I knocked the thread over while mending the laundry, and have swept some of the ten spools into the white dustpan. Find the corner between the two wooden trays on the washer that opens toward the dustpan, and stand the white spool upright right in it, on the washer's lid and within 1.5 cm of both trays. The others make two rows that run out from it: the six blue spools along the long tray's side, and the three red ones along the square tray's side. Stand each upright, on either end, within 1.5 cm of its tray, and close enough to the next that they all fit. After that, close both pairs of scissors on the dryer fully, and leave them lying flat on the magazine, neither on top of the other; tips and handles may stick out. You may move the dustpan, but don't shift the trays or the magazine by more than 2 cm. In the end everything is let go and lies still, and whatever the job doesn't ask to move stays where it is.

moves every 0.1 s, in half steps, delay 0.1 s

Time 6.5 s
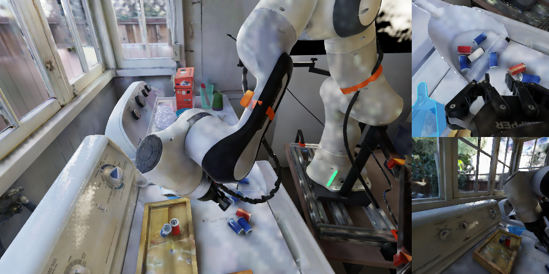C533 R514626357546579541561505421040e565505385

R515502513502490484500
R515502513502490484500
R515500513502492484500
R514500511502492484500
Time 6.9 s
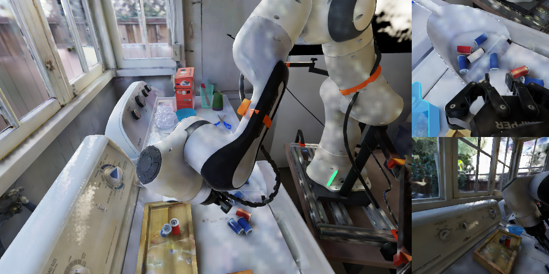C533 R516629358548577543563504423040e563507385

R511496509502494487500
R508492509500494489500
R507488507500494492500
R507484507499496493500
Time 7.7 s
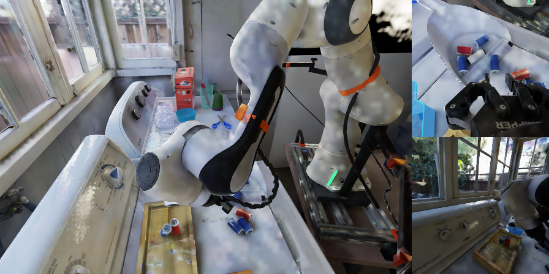C533 R517630359550574545566501425040e562509384

R504492501
R503496500
R504498499
R504498499
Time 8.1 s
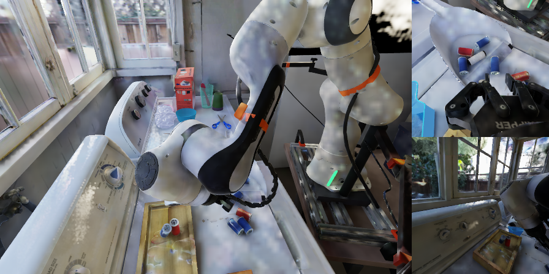C533 R517629359551573545567500425040e562509384

R504498499
R504498499
hold
hold
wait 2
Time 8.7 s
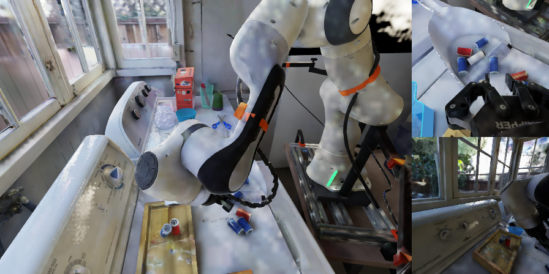C533 R517629359551573545566499425040e562508384

hold
hold
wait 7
R511518511507502493493
R524534521513504487493
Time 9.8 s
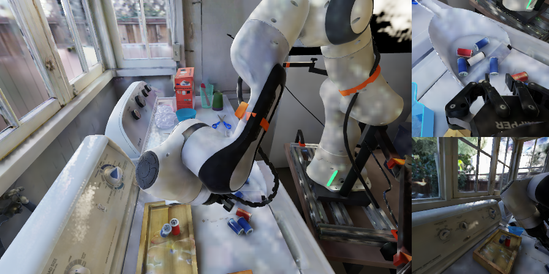C533 R518629359551573545566500425040e562508384

R522534520513504487494
R520540517510504490500
R515538513506502494500
R514532511
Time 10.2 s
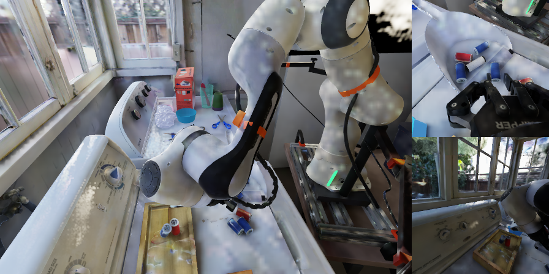C533 R521632363555568547566499425033e561510384

R511528509
R506526506
R500524503
R494522500
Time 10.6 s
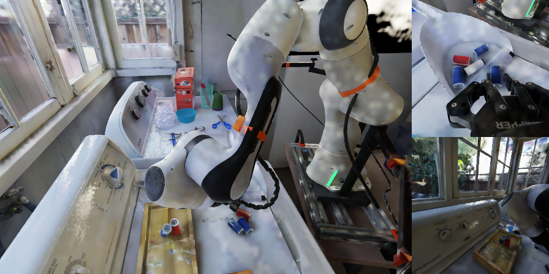C533 R524634365557566548566498425033e560511384

R493520499
R492518497
R492518497
R492518497
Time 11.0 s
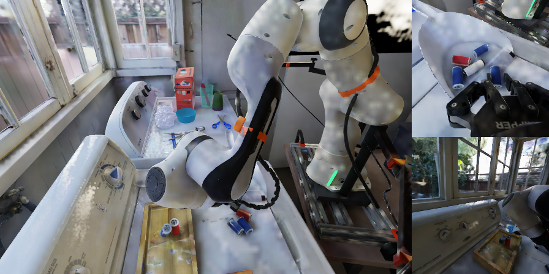C533 R524634365557566548566498425033e560511384

R493516499
R494514500503502503466
R494510500501502501466
R494506500501500501469
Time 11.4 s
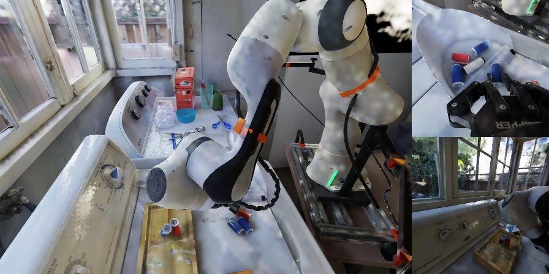C533 R524636364556567548565499424028e560511384

R496502499500500500477
R496502499500500500477
R496502499500500500477
R496502499
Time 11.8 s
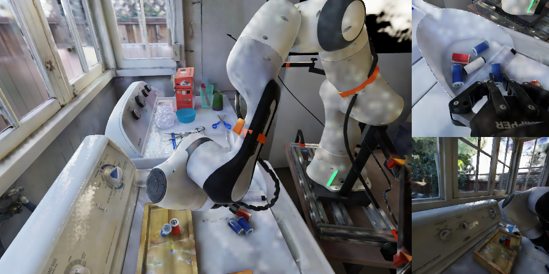C533 R524636365556567548565500424023e560511384

R497502497
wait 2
R494480494
R490460490
R493460493
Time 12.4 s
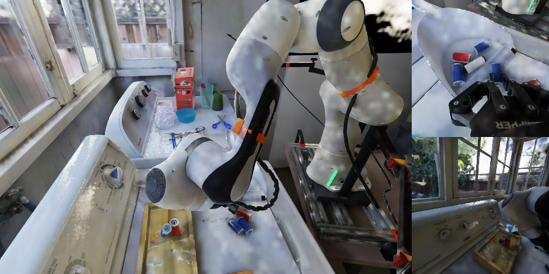C533 R523636364556568548565500424023e559511384

R500462497
R507470501
R511474506
R514474506
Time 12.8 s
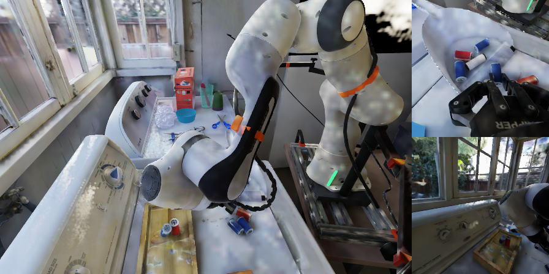C533 R521634363555569548565501424023e559511384

R511478503
R508480503
R506486500
R506490500
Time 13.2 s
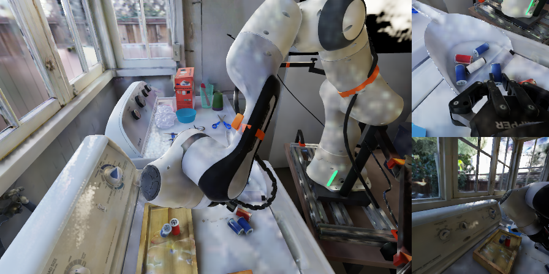C533 R522632364556567549565501424023e560511384

R507496499
R507502499
R507504501
R504504501
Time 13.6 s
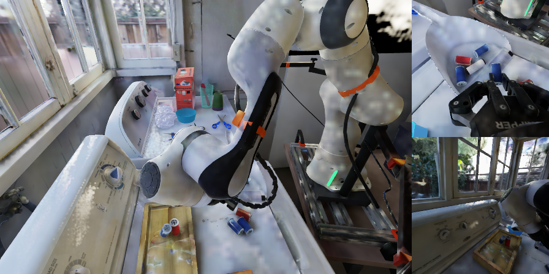C533 R522631363556567548565501424023e560510384

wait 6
R497504500
R497504500
hold
hold
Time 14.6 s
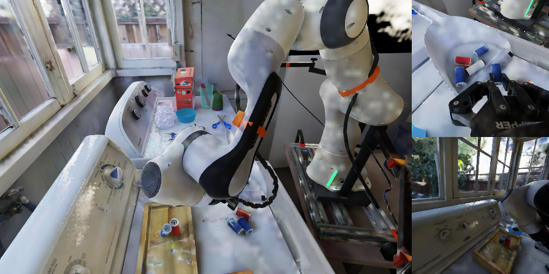C533 R522631364557567548565500424023e561510384

hold
hold
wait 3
R494492497501504516490
R490484496504508530490
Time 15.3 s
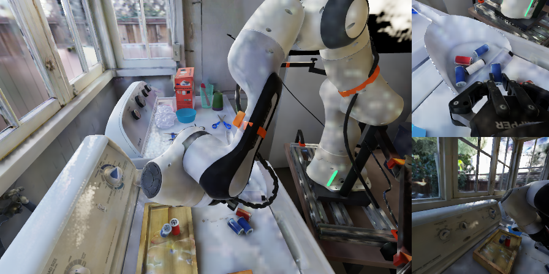C533 R522631363556568548565500424023e561509384

R486474494505512542490
R487468496507514550490
R486468500508516554490
R484470504508516554490
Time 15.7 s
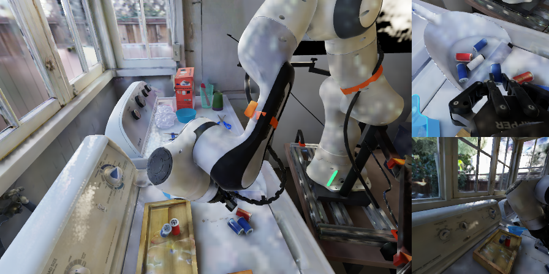C533 R519630361546577544559511420023e567504385

R482476507508516554490
R482480507508518554490
R480482505505518554490
R479484504505518554490
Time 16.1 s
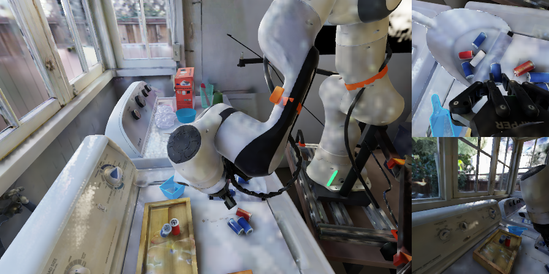C533 R516627360528586542547526416023e576496386

R479484504502520554490
R477486503501520552490
R477486503500520551490
R477488503498520552490
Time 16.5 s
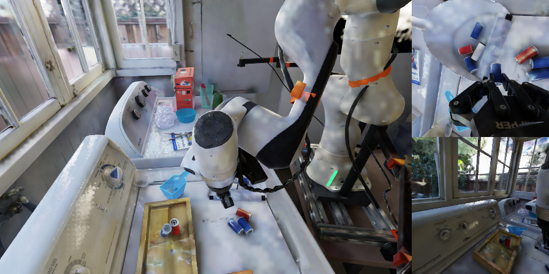C533 R512625359509592539531535411023e584491388

R476490501495520552490
R476490501494520551490
R477492500492522549490
R475492500491522551490
